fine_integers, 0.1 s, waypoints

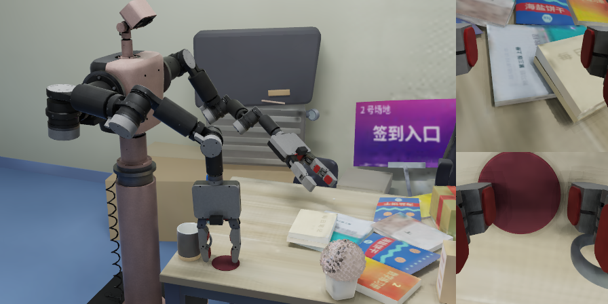R 460 -276 21, 6 2 -100, -98 -18 -6, 78. L 702 151 139, 75 -46 -47, -47 -88 10, 106. Camera 993 -1679 931, -32 88 -34, 94 34 0
45996,-27616,2093,-23754,19817,-507,7798,70249,15080,13866,23810,-5218,13862,10600

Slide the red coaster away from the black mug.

46128,-27528,2013,-23733,19812,-517,8172,70271,15080,13910,23871,-5326,13823,10600
